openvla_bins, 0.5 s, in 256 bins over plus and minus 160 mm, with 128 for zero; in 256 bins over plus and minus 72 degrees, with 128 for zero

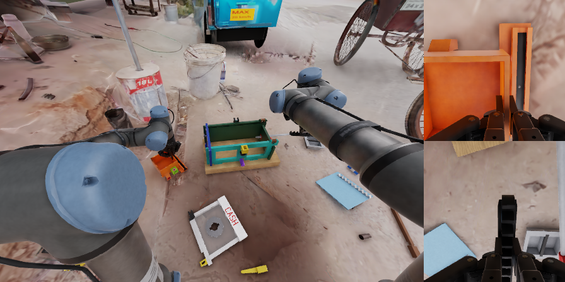R 461 -46 754, 33 64 69, 14 -76 64, 12. L -225 91 843, -2 69 72, 75 -47 47, 7. Camera 750, -3 -66 -75

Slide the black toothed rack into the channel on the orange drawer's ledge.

78 105 28 133 138 132 0 128 128 128 128 128 128 0
